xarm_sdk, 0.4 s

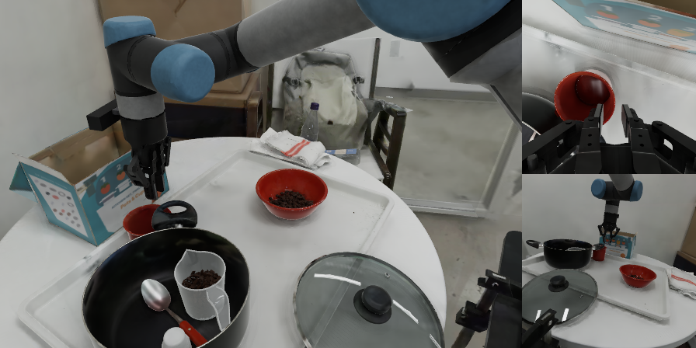R 789 28 130, 0 3 -100, 33 -94 -3, 23. Camera 288 400 544, 47 -69 -55, -83 -56 0
arm.set_servo_cartesian([788.7, 28.1, 129.5, -178.4, -0.3, 19.0])
arm.set_gripper_position(230)

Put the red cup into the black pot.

arm.set_servo_cartesian([789.9, 30.7, 98.4, -178.5, 0.2, 20.4])
arm.set_gripper_position(231)
